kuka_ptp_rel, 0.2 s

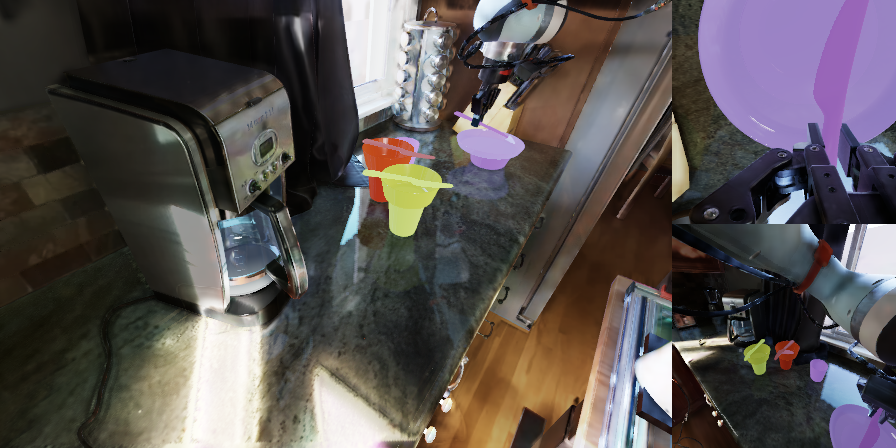R joints -24 28 -18 -93 14 124 -44, 554 -426 118, 8 0 -100, 6 100 0, 17. Camera 260 548 450, 52 -61 -61, -76 -65 1

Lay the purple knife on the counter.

PTP_REL {A1 1.59, A2 2.31, A3 0.01, A4 3.92, A5 -0.16, A6 -1.95, A7 4.80}
GRIP(0.4)
